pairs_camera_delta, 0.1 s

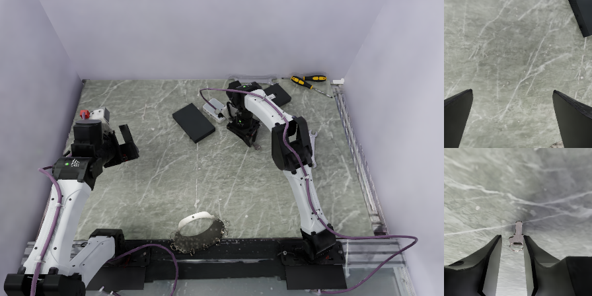R 107 -27 1104, -1 53 85, 57 -70 44, 25. L -304 14 868, 0 -27 96, 96 -27 -8, 88. Camera 957, 3 -51 -86

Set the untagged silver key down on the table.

R: position x=+4 y=-1 z=+7 rotation rx=+0.3 ry=-0.1 rz=+1.0 grip=-1 | L: position x=+0 y=+0 z=+0
